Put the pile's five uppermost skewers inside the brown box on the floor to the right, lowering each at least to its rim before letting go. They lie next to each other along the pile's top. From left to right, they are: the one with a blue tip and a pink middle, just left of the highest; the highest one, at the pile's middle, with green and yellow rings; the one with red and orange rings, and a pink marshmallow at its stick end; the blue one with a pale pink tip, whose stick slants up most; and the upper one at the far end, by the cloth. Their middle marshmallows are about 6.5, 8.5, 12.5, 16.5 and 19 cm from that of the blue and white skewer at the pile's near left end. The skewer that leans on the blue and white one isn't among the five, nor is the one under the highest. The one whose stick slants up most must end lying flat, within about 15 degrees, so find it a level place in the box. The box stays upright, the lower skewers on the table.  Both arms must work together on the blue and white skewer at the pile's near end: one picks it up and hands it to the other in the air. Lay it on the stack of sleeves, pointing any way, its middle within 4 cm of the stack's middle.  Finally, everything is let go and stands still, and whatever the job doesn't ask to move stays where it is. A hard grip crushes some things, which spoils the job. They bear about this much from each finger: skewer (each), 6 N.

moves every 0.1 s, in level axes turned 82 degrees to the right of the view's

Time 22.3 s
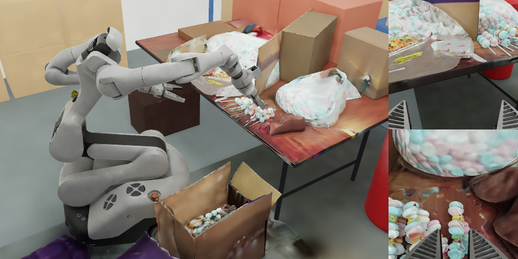C550 R512588413485582556594495533035e585506313 L440604325499536593600502500119e440552161

R501503500
R501503500
R501503500
R501503500
R501502500
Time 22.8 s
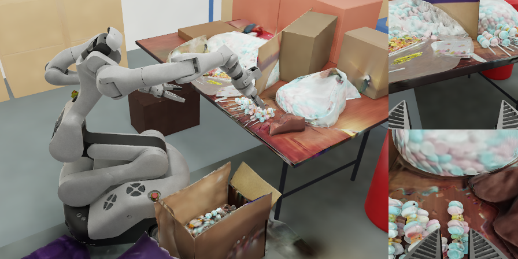C550 R512589414485582556594495533035e585507313 L440604325499536593600502500119e440552161

hold
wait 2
R499511508
R498522516
R498522514
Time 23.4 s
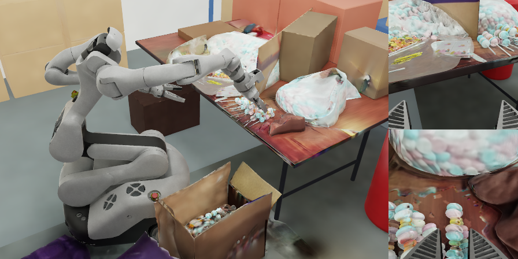C550 R511594417485582556594495533035e583510314 L440604325499536593600502500119e440552161

R497516509
R498510507
R499508506
R499505504
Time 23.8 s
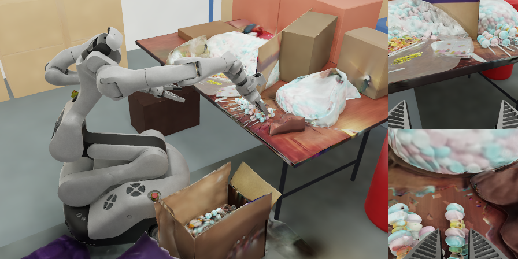C550 R511598419485582555594495533036e580513315 L440604325499536593600502500119e440552161

R499503504
R500501503500500500489
R501501501500500500489
R501501500500500500494
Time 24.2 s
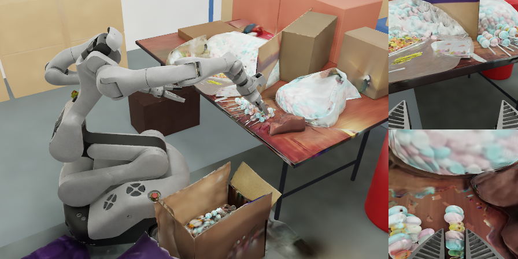C550 R510598420485582556594495533025e580513316 L440604325499536593600502500119e440552161

hold
hold
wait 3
R501494498
R502488496
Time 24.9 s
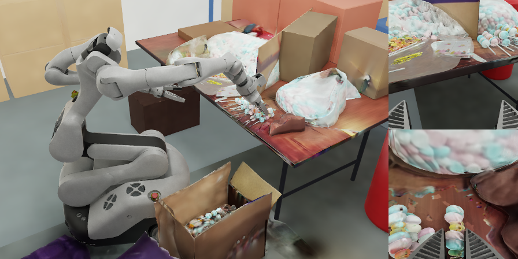C550 R511598420485582556594495533025e580513315 L440604325499536593600502500119e440552161

R503477493
R502468492
R501462492e508489496
R501462492e508490496
